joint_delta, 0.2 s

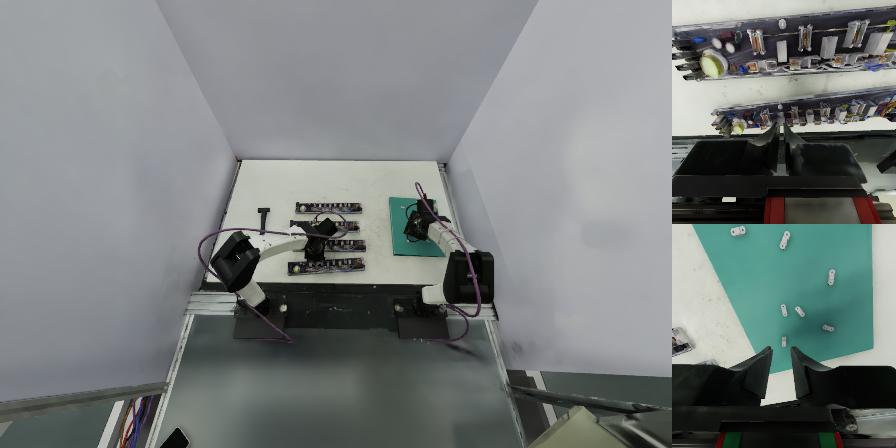R joints 0 80 46 -28 7 20, 297 -311 73, 48 -11 -87, -36 -93 -9, 27. L joints -49 93 57 -47 -8 -44, 182 98 54, 20 0 -98, -7 -100 -2, 4. Camera -175 7 967, 50 1 -86, 0 -100 -1

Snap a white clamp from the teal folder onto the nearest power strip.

R503491489504509508499 L505506480517500515499
